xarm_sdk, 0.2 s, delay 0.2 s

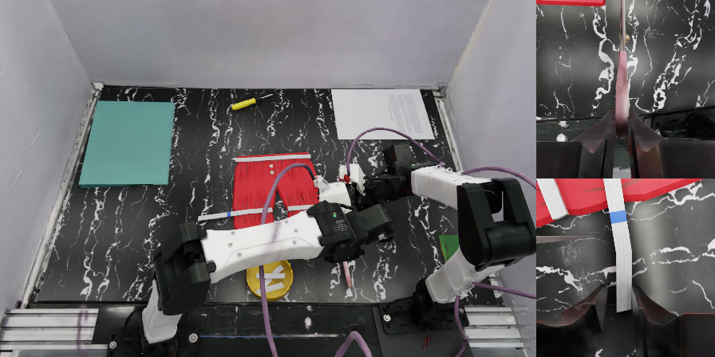R 285 -200 18, 16 65 -74, 97 -25 0, 25. L 131 -115 140, 46 -23 -86, -1 -97 26, 9. Camera -171 92 945, 52 -7 -85, -10 -100 2
right.set_servo_cartesian([285.0, -200.4, 18.3, -180.0, -41.9, 75.8])
right.set_gripper_position(229)
left.set_servo_cartesian([131.3, -114.6, 140.3, 163.4, -26.6, 7.0])
left.set_gripper_position(85)

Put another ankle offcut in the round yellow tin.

right.set_servo_cartesian([289.2, -202.9, 7.4, -179.7, -41.5, 74.8])
right.set_gripper_position(0)
left.set_servo_cartesian([131.4, -113.4, 137.6, 164.0, -25.7, 6.3])
left.set_gripper_position(0)
